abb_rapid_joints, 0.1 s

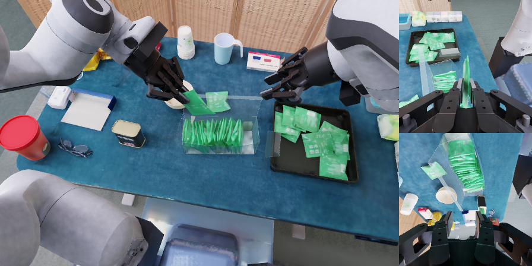R joints 12 -29 0 -146 43 120 39, 389 -44 352, 4 61 -79, -100 4 -2, 36. L joints -6 -25 17 -151 -42 105 76, 345 152 293, -10 -76 -64, -100 8 5, 9. Camera -4 -3 810, 45 15 -88, 31 -95 0
T_ROB_R: MoveAbsJ [12.4,-29.4,0.2,-145.7,42.6,120.4,38.5], vmax, fine, tool0;
T_ROB_R: g_MoveTo 35.7;
T_ROB_L: MoveAbsJ [-5.6,-25.2,17.1,-151.3,-42.0,105.0,76.4], vmax, fine, tool0;
T_ROB_L: g_MoveTo 9.4;

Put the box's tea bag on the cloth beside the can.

T_ROB_R: MoveAbsJ [8.4,-30.2,1.0,-146.5,32.5,118.3,41.8], vmax, fine, tool0;
T_ROB_R: g_MoveTo 35.6;
T_ROB_L: MoveAbsJ [-1.5,-28.3,17.6,-152.4,-34.2,101.8,71.8], vmax, fine, tool0;
T_ROB_L: g_MoveTo 0.4;
